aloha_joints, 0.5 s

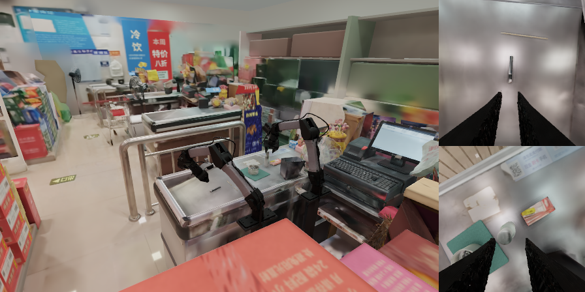R joints 4 108 89 -49 11 29, 442 -232 150, 38 -17 -91, -47 -88 -3, 50. L joints 23 141 122 -85 33 114, 423 313 74, 1 -58 -81, -100 -4 2, 28. Camera -743 891 836, 80 -47 -37, -50 -87 0
[0.405, 2.467, 2.121, -1.477, 0.575, 1.992, 0.29, 0.070, 1.884, 1.546, -0.848, 0.190, 0.514, 0.53]

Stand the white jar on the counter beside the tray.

[0.405, 2.467, 2.121, -1.477, 0.575, 1.992, 0.30, 0.062, 1.848, 1.574, -0.901, 0.190, 0.524, 0.54]
